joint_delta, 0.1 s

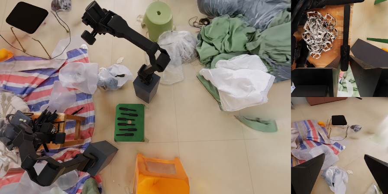R joints 1 68 74 -43 0 -1, 351 -306 292, 80 1 -60, 2 -100 2, 86. L joints 2 93 56 -56 -1 58, 254 321 31, -5 1 -100, -84 -55 4, 14. Camera -184 -12 990, 12 -19 -97, -84 -55 0

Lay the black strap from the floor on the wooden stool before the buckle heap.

R500500500500500500501 L501503493511499497486
